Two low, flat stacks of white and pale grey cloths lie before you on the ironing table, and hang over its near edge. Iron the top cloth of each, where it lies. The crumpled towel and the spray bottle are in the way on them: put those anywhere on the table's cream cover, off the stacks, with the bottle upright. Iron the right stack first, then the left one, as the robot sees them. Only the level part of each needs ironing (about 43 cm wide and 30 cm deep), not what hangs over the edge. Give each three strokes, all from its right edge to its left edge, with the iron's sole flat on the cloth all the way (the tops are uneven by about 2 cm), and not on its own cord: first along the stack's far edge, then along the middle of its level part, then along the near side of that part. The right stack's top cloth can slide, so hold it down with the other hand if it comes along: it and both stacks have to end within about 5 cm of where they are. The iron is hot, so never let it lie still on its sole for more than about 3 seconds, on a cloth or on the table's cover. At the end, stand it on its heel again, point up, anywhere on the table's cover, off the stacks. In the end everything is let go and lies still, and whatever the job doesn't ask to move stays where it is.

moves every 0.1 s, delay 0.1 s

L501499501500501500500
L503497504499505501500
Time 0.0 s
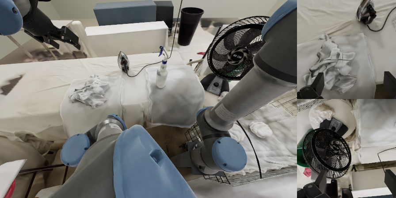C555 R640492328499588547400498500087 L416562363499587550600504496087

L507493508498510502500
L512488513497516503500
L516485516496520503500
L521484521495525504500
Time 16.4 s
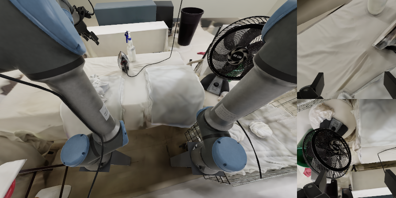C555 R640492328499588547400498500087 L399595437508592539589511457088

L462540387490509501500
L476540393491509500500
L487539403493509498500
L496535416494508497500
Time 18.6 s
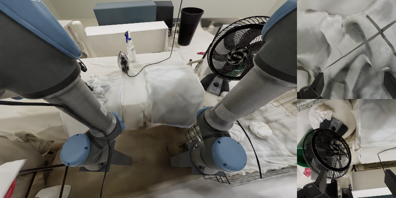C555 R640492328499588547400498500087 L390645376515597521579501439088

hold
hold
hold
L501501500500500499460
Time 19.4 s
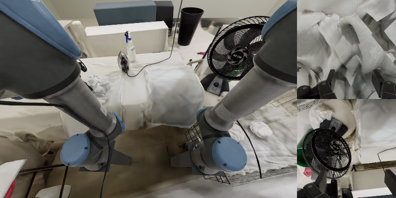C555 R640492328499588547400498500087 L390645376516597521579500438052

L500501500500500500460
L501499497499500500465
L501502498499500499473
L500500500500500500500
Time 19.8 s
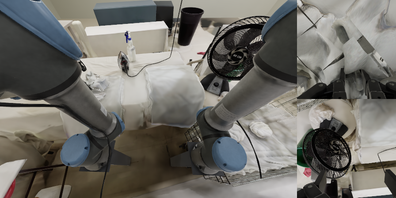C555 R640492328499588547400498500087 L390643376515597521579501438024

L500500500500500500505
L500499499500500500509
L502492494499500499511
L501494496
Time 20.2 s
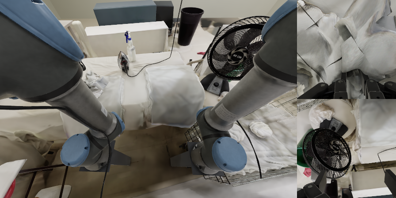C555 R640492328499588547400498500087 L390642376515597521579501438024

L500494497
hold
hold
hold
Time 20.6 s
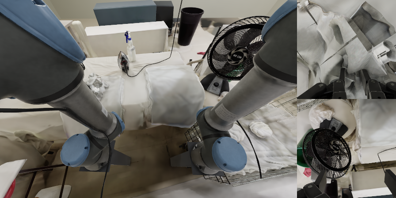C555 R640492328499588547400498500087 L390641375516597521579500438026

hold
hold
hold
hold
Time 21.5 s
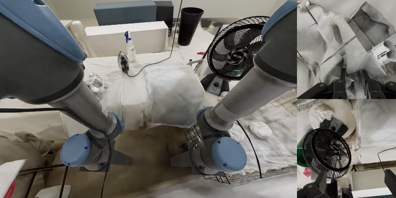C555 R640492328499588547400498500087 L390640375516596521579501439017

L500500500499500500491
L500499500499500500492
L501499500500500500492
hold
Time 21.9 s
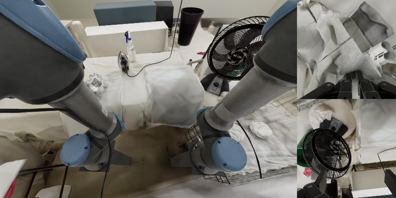C555 R640492328499588547400498500087 L390640375515597521579501439009

hold
hold
hold
hold
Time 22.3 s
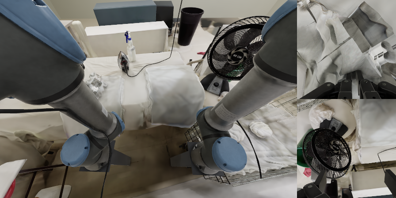C555 R640492328499588547400498500087 L390640375515597521579501439009

hold
L500493501
L499486501
L498468504
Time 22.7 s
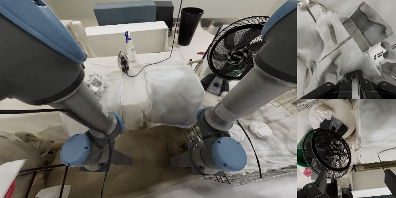C555 R640492328499588547400498500087 L390639375516597521579501439009

L497455507
L495443514501495501492
L493441519500491500492
L491446527500484500492
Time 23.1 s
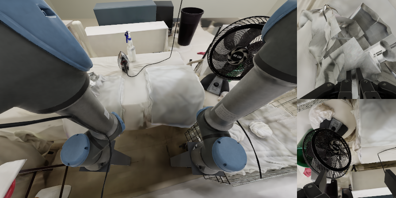C555 R640492328499588547400498500087 L389623378515596522581501441009

L488452532500481500492
L488462535500478500492
L487464535500478500492
L489470531500480500492
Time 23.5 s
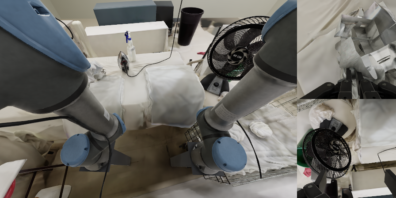C555 R640492328499588547400498500087 L385606390509596525592501462009

L490472527500483500492
L493482518500489500492
L495488512500493500492
L498496505499497500492
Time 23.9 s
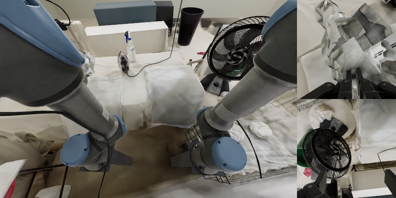C555 R640492328499588547400498500087 L382597398504596526598501481009

L499498503
hold
hold
hold
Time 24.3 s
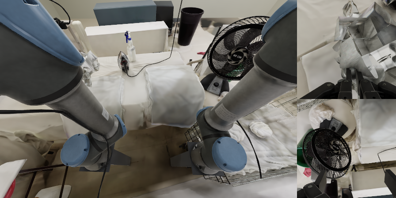C555 R640492328499588547400498500087 L382596399504597526598501482009

hold
hold
hold
hold
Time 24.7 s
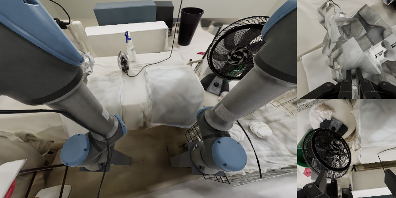C555 R640492328499588547400498500087 L382596399504597526598501482009

hold
hold
hold
hold
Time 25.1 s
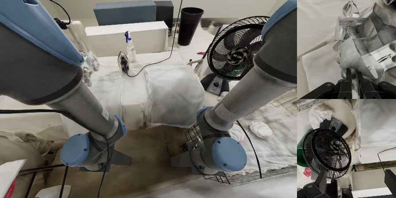C555 R640492328499588547400498500087 L382596399504597526598501482009

hold
hold
hold
hold
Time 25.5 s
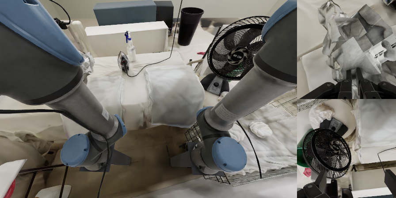C555 R640492328499588547400498500087 L382596399504597526598501482009

hold
hold
hold
hold
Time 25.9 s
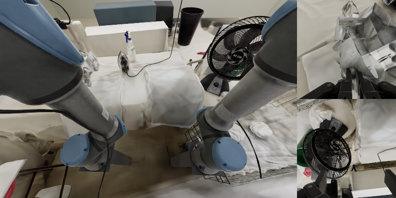C555 R640492328499588547400498500087 L382596399504597526598501482009

hold
hold
hold
hold
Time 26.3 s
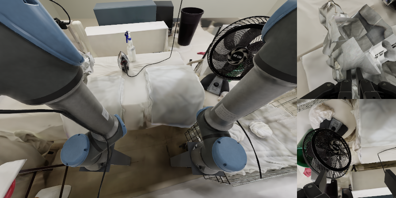C555 R640492328499588547400498500087 L382596399504597526598501482009

hold
hold
hold
hold
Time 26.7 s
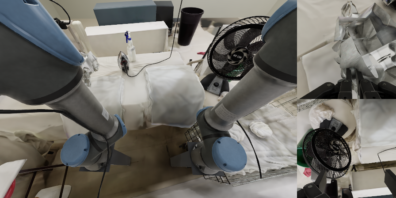C555 R640492328499588547400498500087 L382596399504597526598501482009

hold
hold
hold
hold
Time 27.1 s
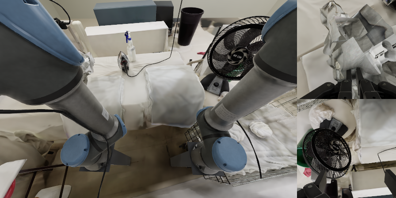C555 R640492328499588547400498500087 L382596399504597526598501482009

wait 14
L499499501500499500492
L497499504500497500492
L494498509499493500492
L491498514498490499492
L488496519497487499492
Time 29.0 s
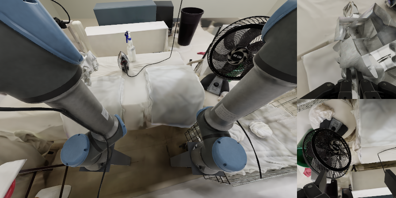C555 R640492328499588547400498500087 L380596401503597525599500488009

L486497523497484499492
L484497528497481499492
L483498531497478499492
L482499534497477499492
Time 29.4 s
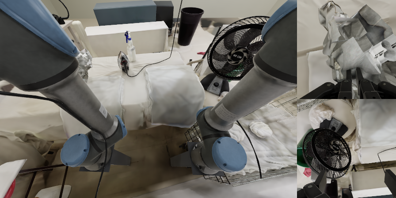C555 R640492328499588547400498500087 L375595410499598522600499509009

L483501537497475500492
L483502539497474500492
L484503540498473500492
L484505541498473501492
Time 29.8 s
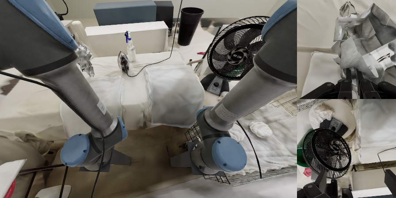C555 R640492328499588547400498500087 L369595424493598517592499540009

L486508541499473501492
L487509542499473502492
L489510540500473502492
L491511539501474503492
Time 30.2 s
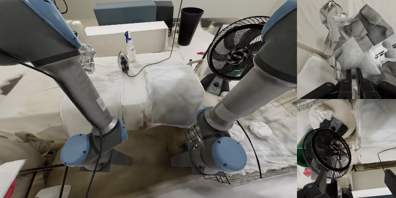C555 R640492328499588547400498500087 L364597439487598513573501568009

L493513536502475502492
L495513533502477502492
L496512530502479502492
L497511526502482503492
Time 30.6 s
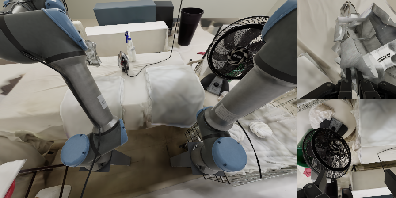C555 R640492328499588547400498500087 L361601452481598510549501587009

L498511523502485503492
L499509518501487502492
L500507513501491501492
L500504507501494501492
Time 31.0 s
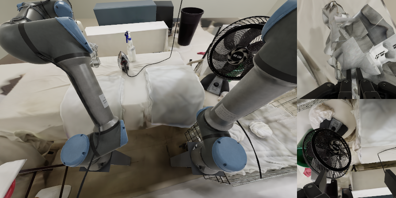C555 R640492328499588547400498500087 L361605460476597508531500595009

L500502503
hold
hold
hold
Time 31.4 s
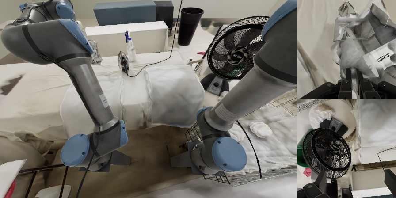C555 R640492328499588547400498500087 L361606461475597508528500596009

hold
hold
hold
hold
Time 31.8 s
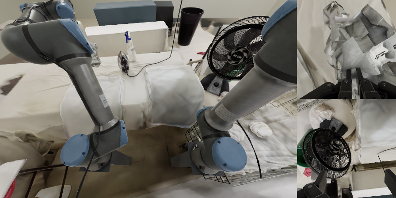C555 R640492328499588547400498500087 L361606461475597507528500596009

hold
hold
hold
hold
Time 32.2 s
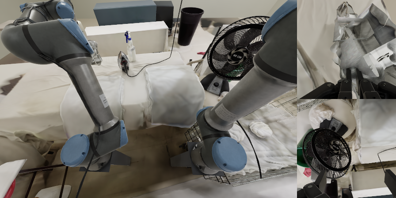C555 R640492328499588547400498500087 L361606461475597507528500596009

hold
hold
hold
hold
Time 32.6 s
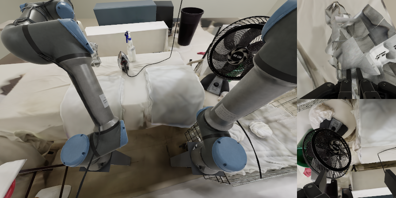C555 R640492328499588547400498500087 L361606461475597507528500596009

hold
hold
hold
hold
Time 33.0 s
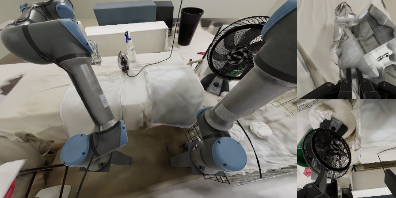C555 R640492328499588547400498500087 L361606461475597507528500596009

hold
hold
hold
hold
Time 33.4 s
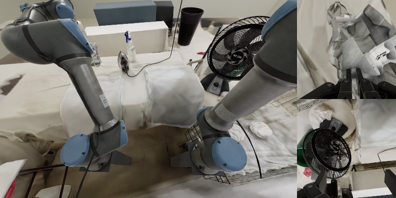C555 R640492328499588547400498500087 L361606461475597507528500596009

hold
hold
hold
hold
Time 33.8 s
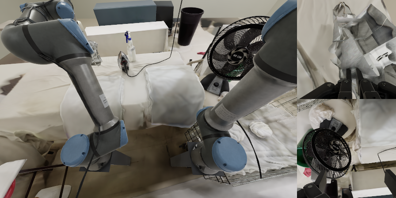C555 R640492328499588547400498500087 L361606461475597507528500596009

hold
hold
hold
hold
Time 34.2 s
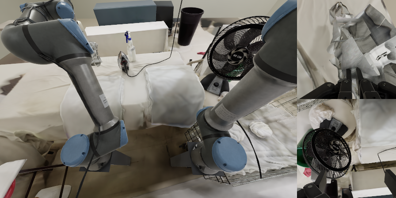C555 R640492328499588547400498500087 L361606461475597507528500596009

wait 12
L496533511500495500492
L491596529500485500492
L490623533500481500492
L495583519499488500492
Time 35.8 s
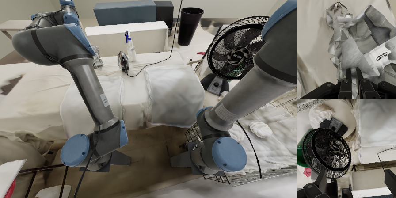C555 R640492328499588547400498500087 L359624467474596505518499598009

L499527504499496500492
hold
hold
hold
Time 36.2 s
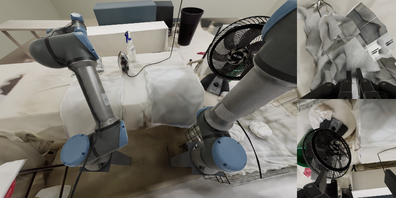C555 R640492328499588547400498500087 L358638470474597503511500599009

L499501500
L499502500
L499503500
L499503500
